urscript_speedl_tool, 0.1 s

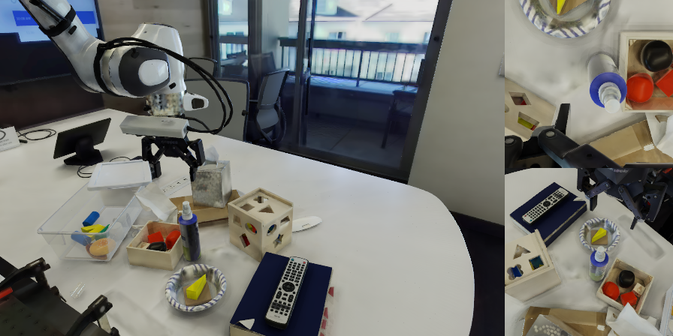R -190 364 694, -1 100 -1, -98 -1 20, 88. Camera 642, 0 44 90, 100 1 0

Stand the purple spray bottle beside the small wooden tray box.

speedl(in_tool([0.000, 0.000, 0.000, 0.00, 0.00, 0.00]), a=5)
rq_move(0)
